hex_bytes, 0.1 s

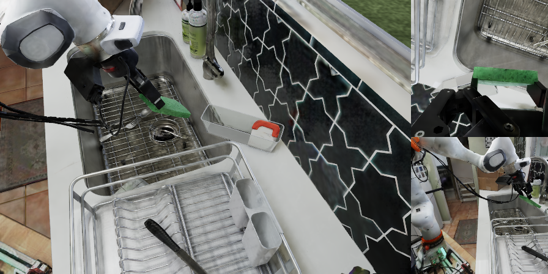R -124 494 543, 40 91 10, -57 16 80, 67. Camera 920, 0 76 65, 100 0 0

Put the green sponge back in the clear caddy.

77A78082C78882C74D672
